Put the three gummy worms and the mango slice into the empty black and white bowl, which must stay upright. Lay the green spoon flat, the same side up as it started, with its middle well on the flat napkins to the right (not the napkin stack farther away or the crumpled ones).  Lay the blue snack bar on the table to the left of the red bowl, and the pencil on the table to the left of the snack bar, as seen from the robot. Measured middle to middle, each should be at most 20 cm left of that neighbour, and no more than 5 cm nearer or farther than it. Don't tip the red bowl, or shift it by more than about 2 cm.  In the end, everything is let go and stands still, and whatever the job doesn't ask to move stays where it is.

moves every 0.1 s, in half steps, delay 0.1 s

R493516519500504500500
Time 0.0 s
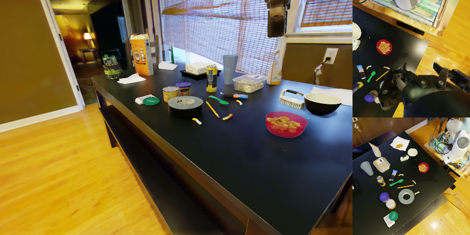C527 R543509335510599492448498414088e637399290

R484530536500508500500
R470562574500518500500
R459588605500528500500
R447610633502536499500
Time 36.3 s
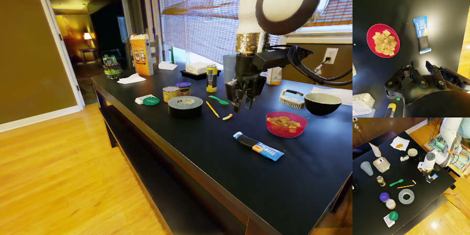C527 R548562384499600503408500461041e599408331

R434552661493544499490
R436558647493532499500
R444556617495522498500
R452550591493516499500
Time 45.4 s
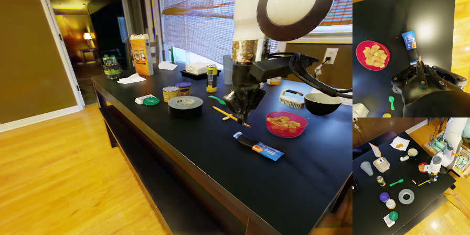C527 R545567362500600498409500458006e596407326

R517526366504468503494
R510526394504474503494
R502528415504478503494
R495532443504482503494
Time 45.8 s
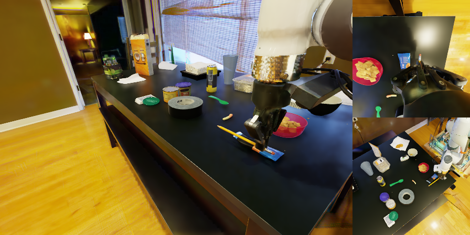C527 R549572340500600499418499443006e593407321

R490538460503488501494
R486542484503494501494
R484542499
R482540508
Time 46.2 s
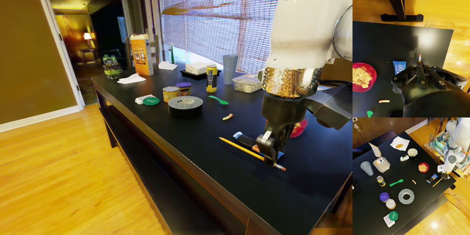C527 R551576332500600499422499437006e589409319

R479536512
R475526514
R473518513
R471512514
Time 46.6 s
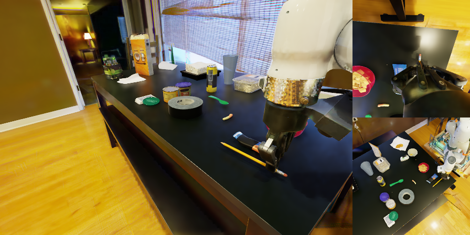C527 R552580332500600499422499437006e585412321

R473508513
R473508513
R473508513
R477508508
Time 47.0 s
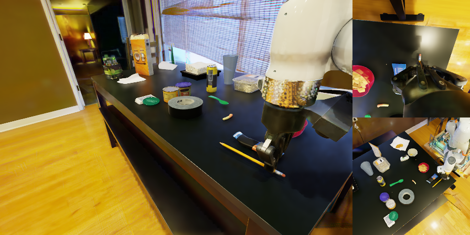C527 R551580333500600499422499437006e584412321

R485508505
R492506502
hold
hold
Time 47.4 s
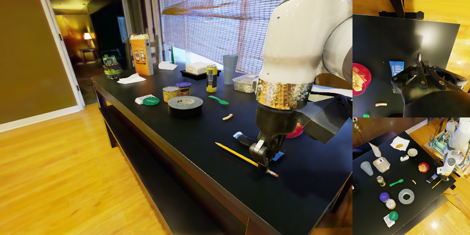C527 R548581334499600500422500438006e582414321

R502496499
R504496498
R504496498
R504496498
R504496498
R504496498
R504496498
R504496498
R504494498500500500520
R504494498500500500520
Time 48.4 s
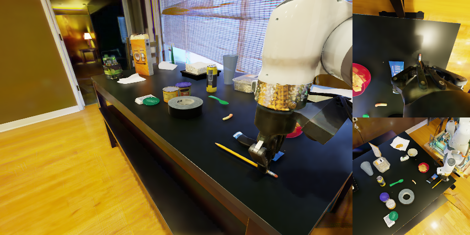C527 R548581334499600500422500438007e582414321

R503470501500500500519
R502448504500500500510
R501426535500516500500
R501412568499530498500
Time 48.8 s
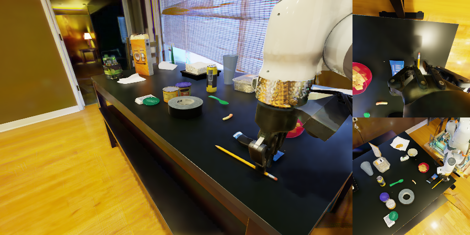C527 R548579334499600500422500438026e585412321

R502418618499568498500
R502432651498598501500
R497454667498620501521
R493476669497630499520
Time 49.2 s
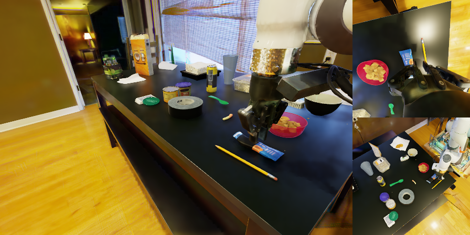C527 R549568351499600502405499467028e596406321

R489494669495636498531
R483508671495638498522
R480524679495628498513
R480538688495618498505
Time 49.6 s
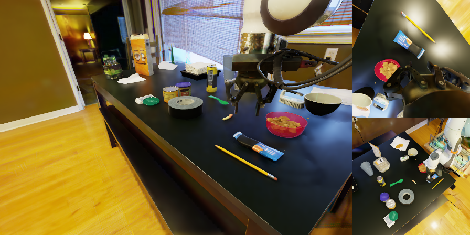C527 R549562376498600502406498534058e597407325

R480558675495588498500
R482572659494562496500
R482584612494536496500
R481590577495522498500
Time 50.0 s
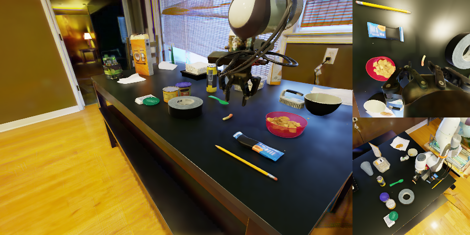C527 R549565401499600503429497571060e590413334

R481574540495512498500
R480556518494506501500
R477536508495504503500
R480524505495504503500
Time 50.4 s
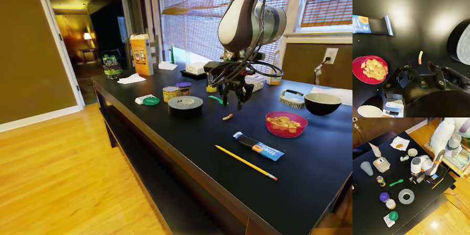C527 R549573407501600502433499575060e584420340

R483518506495504504500
R486518502495504503500
R490518502
R495516503
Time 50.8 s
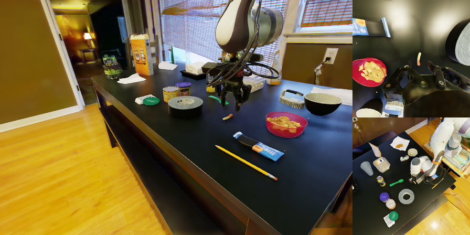C527 R547574408500600501435499576060e584422341

R496510502
R498504501
hold
R502496499
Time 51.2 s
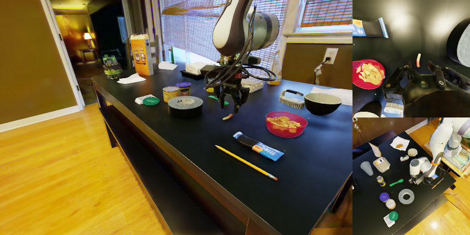C527 R546576408500600500435500576060e583423342

R501496497
R503496496
R503496496
R503496496
R503496496
R503496496
R503496496
R501510497501504502500
R501522497503508501500
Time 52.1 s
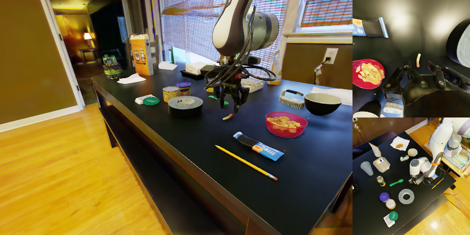C527 R546576408500600500435500576060e582424342

R499532498503508501500
R500542500502506499500
R500540504
R498536510
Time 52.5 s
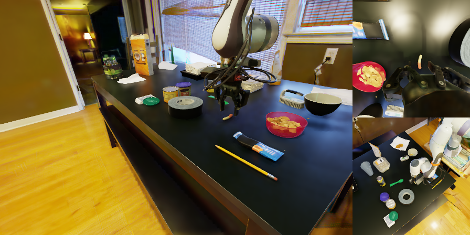C527 R547579406500600498437502577060e582424343

R495528513504502500500
R492520517505502502500
R492516517507502501500
R492514517507502501500
